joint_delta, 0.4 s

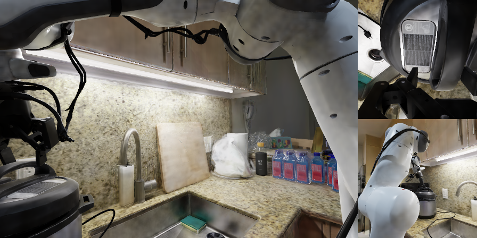R joints 7 17 40 -90 -32 101 100, 541 357 299, 26 -25 -93, 72 69 1, 60. Camera 56 408 375, 68 -74 2, -74 -68 -2

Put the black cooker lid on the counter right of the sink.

R513535493533482489495491
